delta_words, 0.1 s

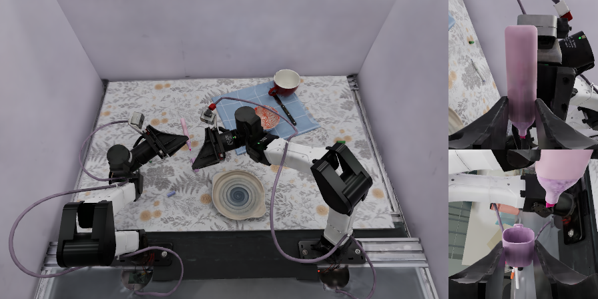R -101 715 385, -95 8 -29, -4 92 38, 22. L -141 702 466, 79 -14 60, 9 -94 -32, 23. Camera 943, -2 86 52, 100 3 0

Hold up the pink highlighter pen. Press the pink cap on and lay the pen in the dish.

R left 7 down 3 away 11 tipnear 1 close 22 L right 1 up 10 near 9 tipaway 2 ccw 2 tipright 2 close 23
